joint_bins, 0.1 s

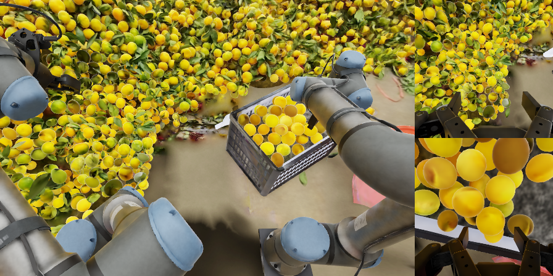R joints -95 -92 -113 -65 90 -51, 458 -493 348, 0 0 -100, 72 -70 0, 68. L joints -45 -55 -111 -84 70 40, 378 377 601, 47 -2 -88, 0 -100 2, 88. Camera -154 -26 1125, 57 -3 -82, -2 -100 2

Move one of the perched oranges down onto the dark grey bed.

128 127 127 130 128 128 200 128 128 128 128 128 128 255
